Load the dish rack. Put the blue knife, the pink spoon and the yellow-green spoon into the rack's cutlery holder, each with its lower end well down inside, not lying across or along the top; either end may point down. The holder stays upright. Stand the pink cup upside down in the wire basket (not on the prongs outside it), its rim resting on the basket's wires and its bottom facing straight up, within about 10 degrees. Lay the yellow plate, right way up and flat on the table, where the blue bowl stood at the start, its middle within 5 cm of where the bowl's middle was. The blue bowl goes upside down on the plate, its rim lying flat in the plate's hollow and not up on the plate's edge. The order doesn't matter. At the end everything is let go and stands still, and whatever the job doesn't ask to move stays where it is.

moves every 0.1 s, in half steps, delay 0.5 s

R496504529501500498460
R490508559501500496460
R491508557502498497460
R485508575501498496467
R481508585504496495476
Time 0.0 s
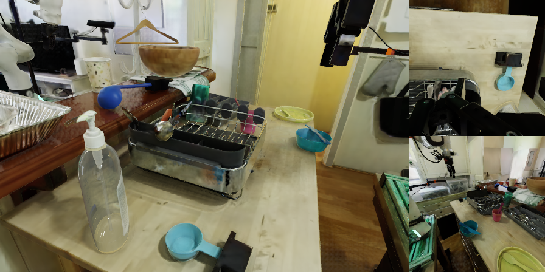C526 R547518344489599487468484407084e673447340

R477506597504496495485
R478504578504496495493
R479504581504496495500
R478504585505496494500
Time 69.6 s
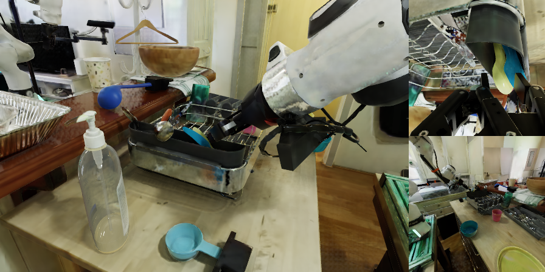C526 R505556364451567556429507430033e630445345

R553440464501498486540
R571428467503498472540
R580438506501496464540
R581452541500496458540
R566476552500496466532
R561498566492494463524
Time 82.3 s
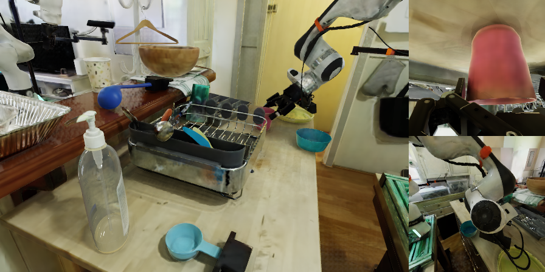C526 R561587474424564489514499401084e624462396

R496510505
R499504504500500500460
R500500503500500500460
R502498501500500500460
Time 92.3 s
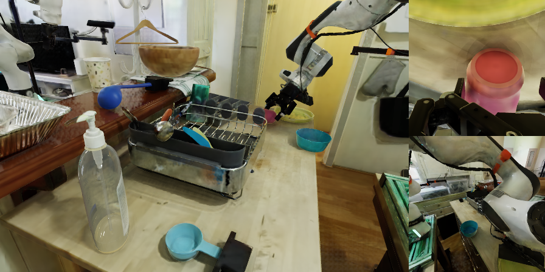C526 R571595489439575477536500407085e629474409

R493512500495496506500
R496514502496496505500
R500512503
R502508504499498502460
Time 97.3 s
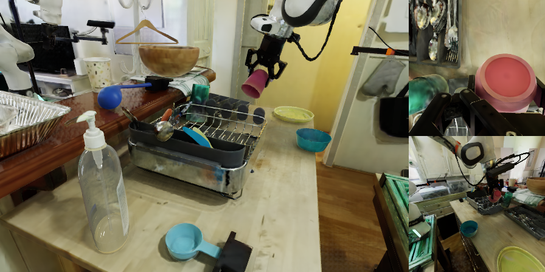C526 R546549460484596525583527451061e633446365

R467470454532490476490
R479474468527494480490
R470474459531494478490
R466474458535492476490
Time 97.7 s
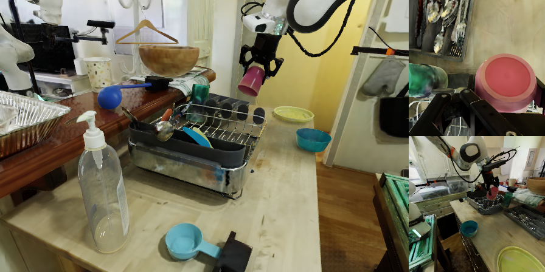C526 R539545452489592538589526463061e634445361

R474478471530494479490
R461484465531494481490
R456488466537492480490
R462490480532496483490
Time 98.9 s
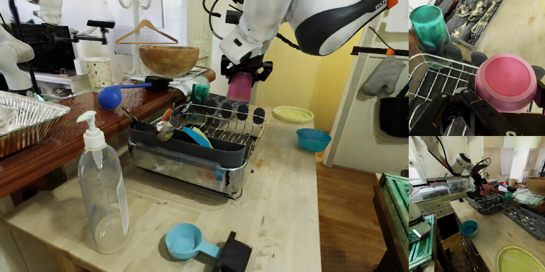C526 R525545428499571570600507494061e629445356

R478508524516504499490
R478506521516504499490
R476506520514502501490
R477504518514502501490
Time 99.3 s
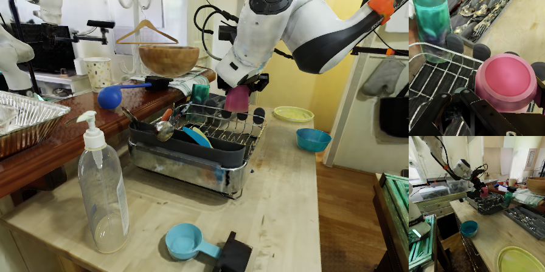C526 R524552427500567575600502498061e624447358

R479500519513504502490
R480496520510506503490
R480490520510506503490
R480488520510506503490
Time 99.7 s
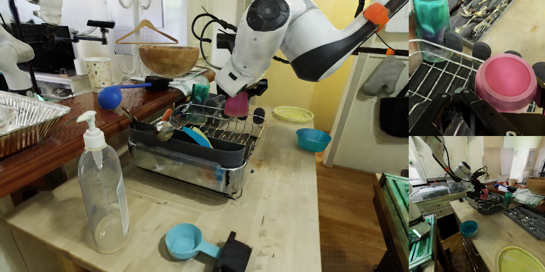C526 R523554428501564577600499500061e622448359

R480486520510506503490
R479488519509506504490
R481492516508504503490
R485498511
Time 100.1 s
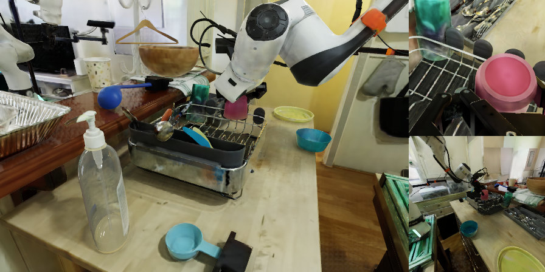C526 R523556428501563578600499500061e620448359

R493502507
hold
hold
R504496501
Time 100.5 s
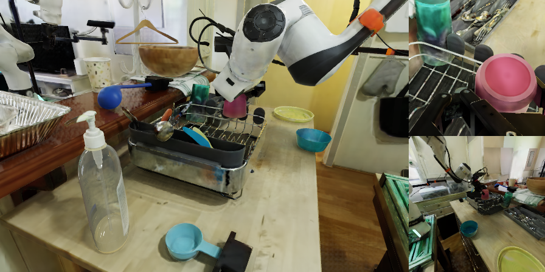C526 R522554429501560580600500499061e619449360

R506496499
R506496499
R506496499
R506496499
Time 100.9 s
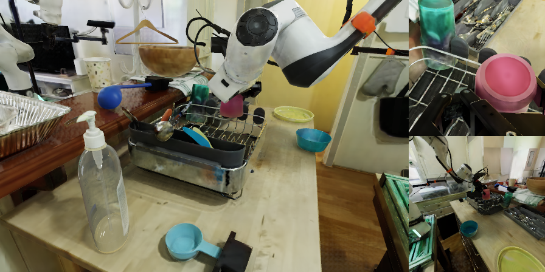C526 R520555430502559580600500498061e617450361

R506496499
R504496498
R504496498
R504498498
R504498498
R504500498
R504502498
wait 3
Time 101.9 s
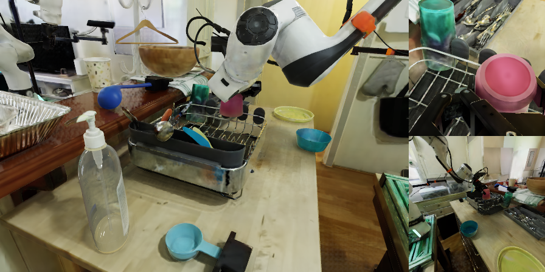C526 R520554430502559581600500498061e617450361

hold
hold
R499520504
R500540507499500502490
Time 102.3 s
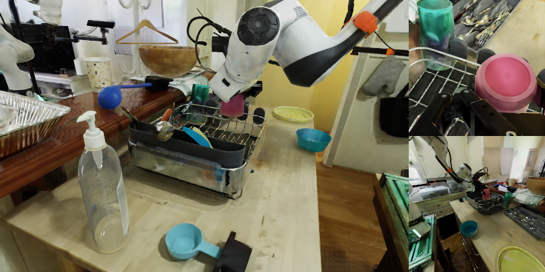C526 R521554430502559581600500498061e618450361

R500560510
R496576512499498504490
R492582511
R490580510498500506490
R489562509498502506490
R489552509
R486544509
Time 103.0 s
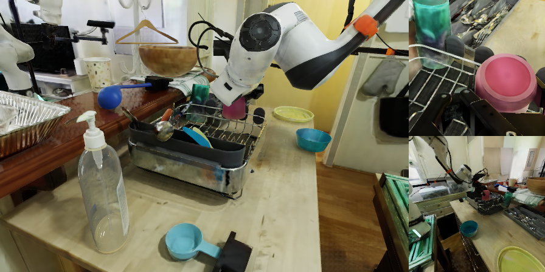C526 R523558431502559581600499498061e616450362

R485540511
R485540511
R483540510
R483538510
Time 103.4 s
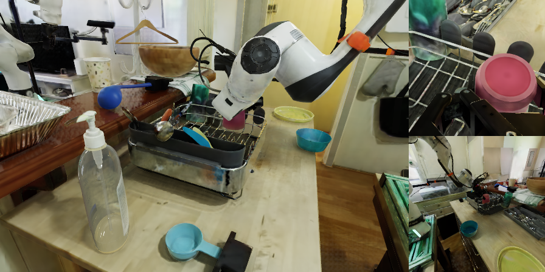C526 R523567431502559581600499498061e613452364

R483536510
R481536509
R481530509
R481524509
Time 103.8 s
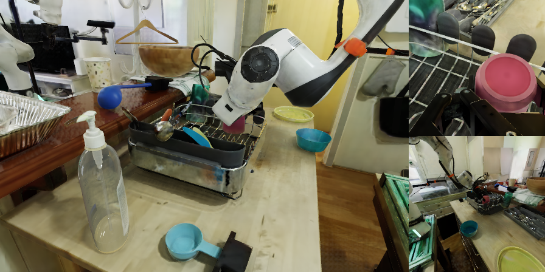C526 R524570431502559581600500498061e611453365

R480520508
R480518508
R480516508
R480518508
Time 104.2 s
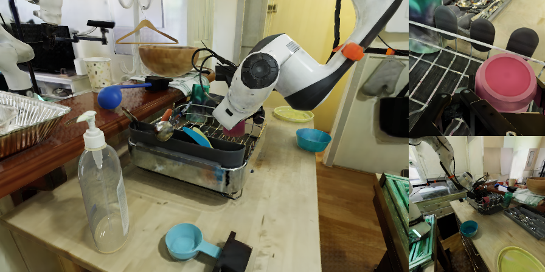C526 R524573432502559581600500498061e610454366

R483516507
R488512503
R492508501
R497502498
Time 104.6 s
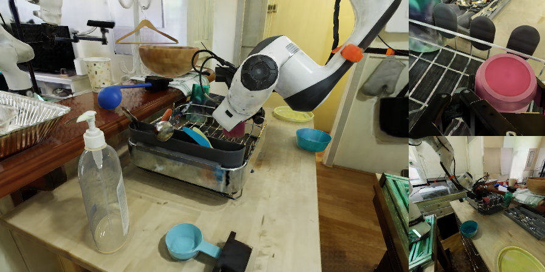C526 R524573432501559581600500498061e609455366

hold
R504500498
R504500498
R504500498
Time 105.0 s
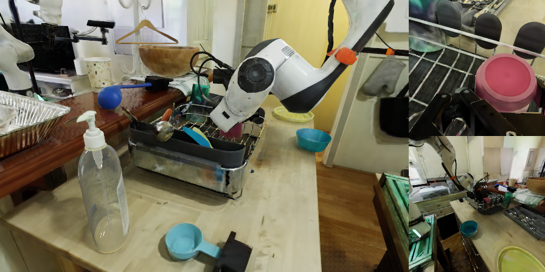C526 R522576433501559581600502498061e608456367

R504500498
R504500498
R504500498
R504500498
R504500498
R504500498500500500523
R504500498500500500523
R504500498500500500523
R503498500500500500516
R500496500500500500508
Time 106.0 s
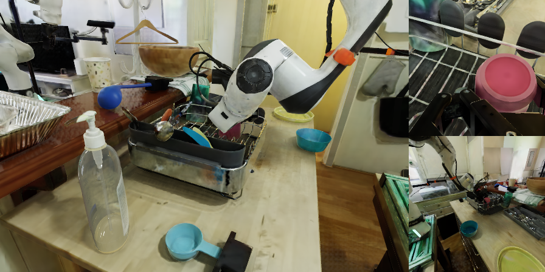C526 R521576433500559581600502498061e607456367

R499494502
R499494502
R499494502
R499494502
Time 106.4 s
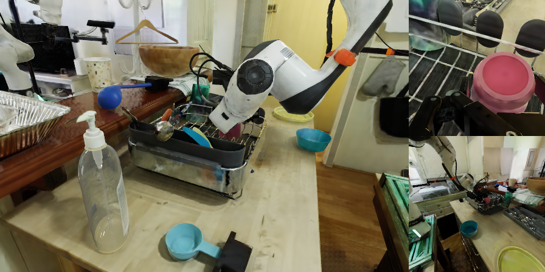C526 R522576432501559581600502498084e607456367

R499494502
R499494502
R499496502
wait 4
R502482474
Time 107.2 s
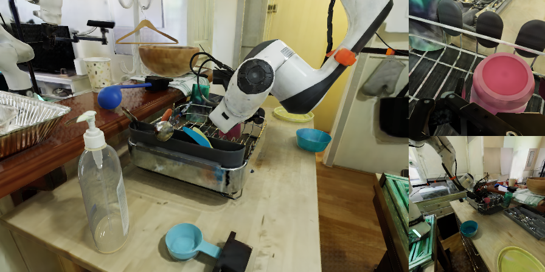C526 R522576433500559581600502498084e607456367

R500464448
R503444424490502500460
R512430405481504499460
R535424421468508499460
R552426441457510501460
R572438475450510504464
R584452504448510504473
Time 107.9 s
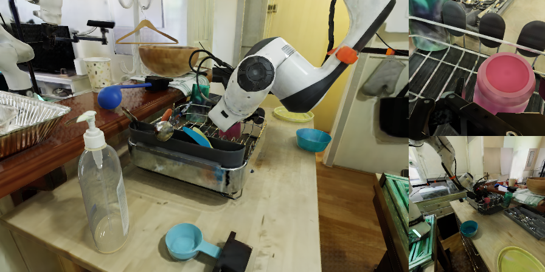C526 R520574430499560580600503498083e609455365

R591468524447510506482
R591480531445510505490
R587488533444510506500
R581494531445508507500
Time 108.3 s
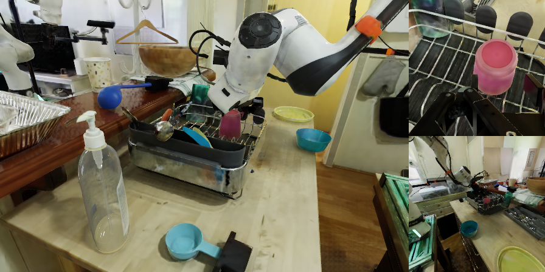C526 R522564419502572569600504493051e618450360

R575498532445508507500
R573500533445508507500
R573504533445508507500
R573504533442508505500
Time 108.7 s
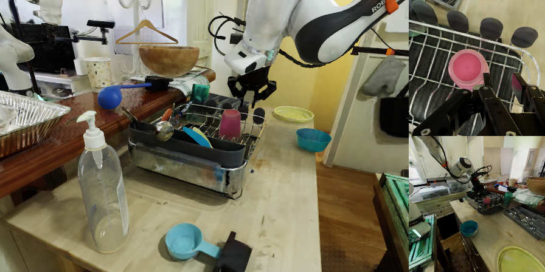C526 R535557424503590544599504484028e631445357

R570504533442508505500
R563502533440508504500
R558508537440508504500
R551514539439506503500
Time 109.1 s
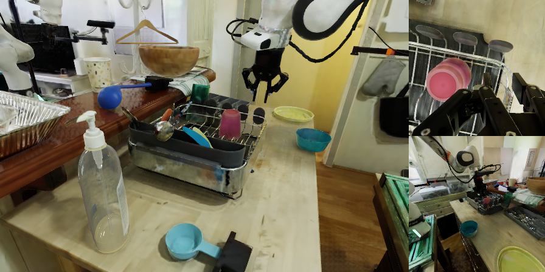C526 R545556431499598519597505477028e636444358

R548518542438506504500
R547522544438506504500
R546524546437508506500
R545526547438508507500
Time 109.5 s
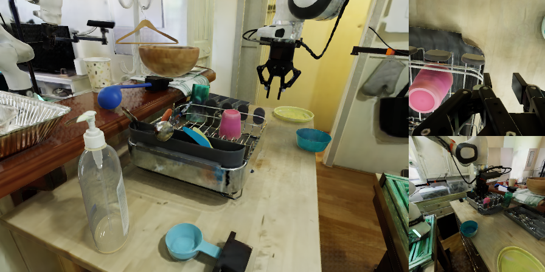C526 R558555437496600492595502470028e637445362

R543528546437508509500
R543530546437508509500
R543536543437506509500
R542542540437506509500
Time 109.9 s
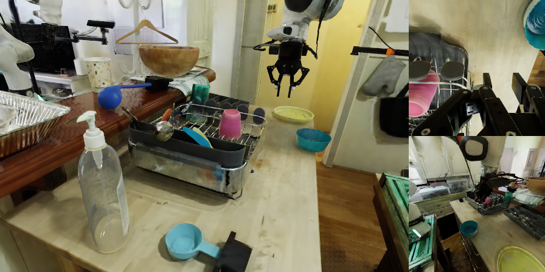C526 R568556443491594466594496465028e632448372

R536552529439506510500
R526556519444506509500
R516552509453504508500
R501542498463502508500
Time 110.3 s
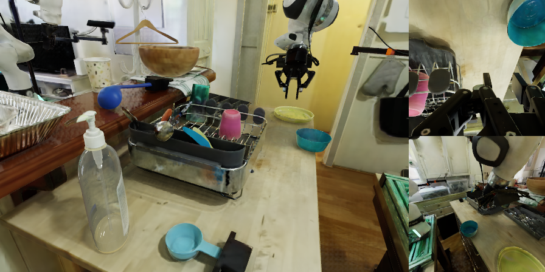C526 R577559449486582445592490461028e628455385

R493530490470500508500
R486520485475500507500
R487514483478498506500
R489510485481500506500
